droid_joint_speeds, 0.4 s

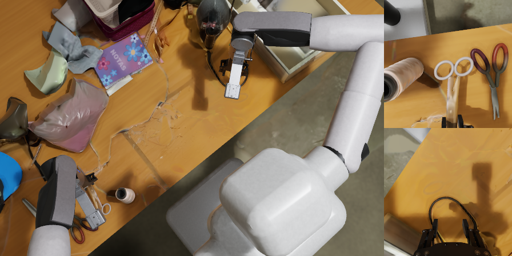R joints 113 58 -125 -103 10 0 73, 388 -262 135, 0 0 -100, 78 63 0, 46. L joints -111 55 137 -90 40 -56 -33, 404 334 72, 1 1 -100, 11 99 1, 21. Camera 103 146 1241, 20 -16 -97, -63 -78 0

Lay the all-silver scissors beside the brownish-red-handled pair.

[0.00, 0.00, 0.00, 0.00, 0.00, 0.00, 0.00, 0.35, 0.34, 0.03, -0.14, 0.11, -0.16, 0.26, -0.16, 1.00]
